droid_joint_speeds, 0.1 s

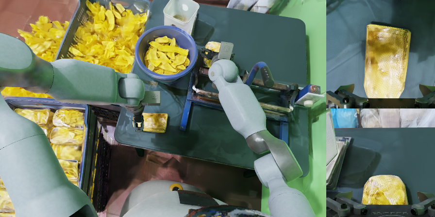R joints -19 84 -11 53 51 -28 31, 762 -79 70, 75 2 -66, 0 -100 -4, 103. L joints 134 53 -63 -105 -68 36 14, 382 194 72, 1 -5 -100, -99 -16 0, 103. Camera 110 63 1027, 33 5 -94, 16 -99 0

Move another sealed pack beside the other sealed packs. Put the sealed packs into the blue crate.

[0.00, -0.04, -0.01, 0.02, -0.01, 0.00, -0.01, 0.00, 0.02, 0.14, -0.03, 0.06, 0.01, 0.01, 0.02, 0.00]
